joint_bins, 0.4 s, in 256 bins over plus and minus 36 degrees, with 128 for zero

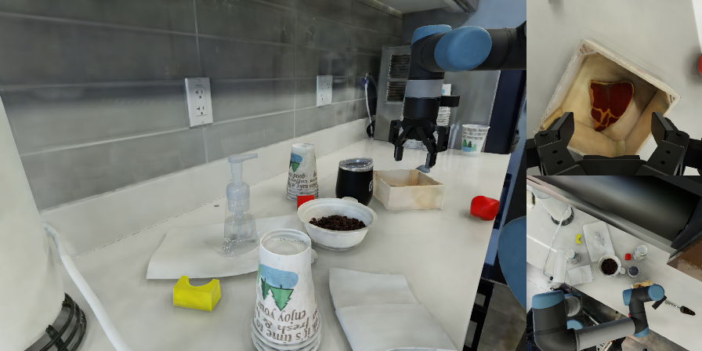R joints -221 -89 116 -118 -90 55, 431 -200 110, 0 0 -100, -99 11 0, 74. Camera 96 532 317, 76 -57 -32, -61 -79 -3

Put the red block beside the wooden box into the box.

73 91 173 121 128 73 222
